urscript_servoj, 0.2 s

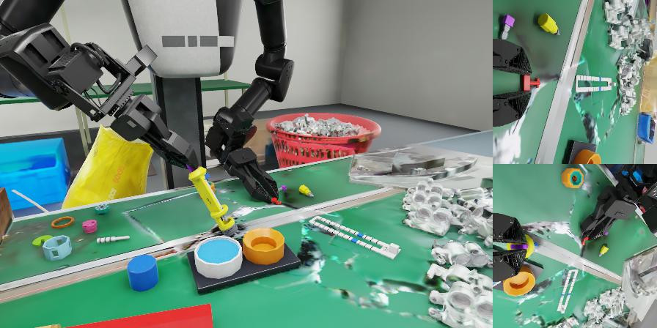R joints 14 -40 13 -125 24 -7 69, 274 -83 158, 6 67 -74, 83 37 41, 6. L joints 22 23 -56 -91 23 -25 68, 220 134 10, 81 28 -52, 33 -94 1, 21. Camera 835 -222 366, -85 39 -34, 42 91 -2
servoj([0.2383, -0.7047, 0.2272, -2.1843, 0.4228, -0.1304, 1.2130]) # right
rq_move(238) # right
servoj([0.3829, 0.3953, -0.9741, -1.5939, 0.3998, -0.4290, 1.1831]) # left
rq_move(197) # left

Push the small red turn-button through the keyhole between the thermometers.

servoj([0.2347, -0.7093, 0.2232, -2.1709, 0.4199, -0.1360, 1.2131]) # right
rq_move(255) # right
rq_move(238) # left
